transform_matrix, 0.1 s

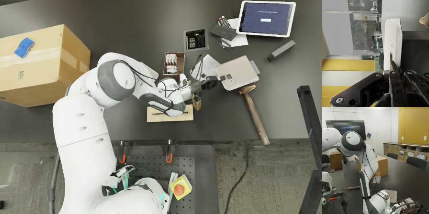R 535 -333 111, 32 -95 -1, 0 0 -100, 6. Camera 147 -203 954, 28 20 -94, 3 -98 -20
matrix: -0.946 -0.004 0.324 0.535 -0.324 0.004 -0.946 -0.333 0.003 -1.000 -0.006 0.111; gripper: 0.006

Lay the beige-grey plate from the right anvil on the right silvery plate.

matrix: -0.918 -0.024 0.395 0.542 -0.395 0.032 -0.918 -0.308 0.009 -0.999 -0.039 0.140; gripper: 0.000
